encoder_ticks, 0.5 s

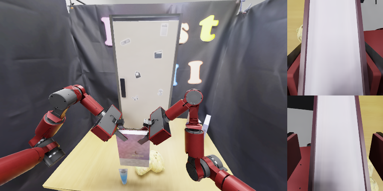R joints 158 -108 -92 -89 46 129 -29, 428 7 388, 6 67 -74, 100 -9 0, 60. L joints -146 -84 135 -119 -73 99 3, 436 90 381, -4 -63 -78, -100 7 0, 29. Torso joints 565. Base. Camera 82 2 755, 91 0 -41, 0 -100 1
3846,814,998,1031,2573,3521,1722,60,390,1097,3589,699,1220,3170,2083,29,565,0,0,2048

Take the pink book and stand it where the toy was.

3863,821,1039,1014,2581,3570,1723,62,376,1119,3546,695,1179,3198,2091,0,565,0,0,2048
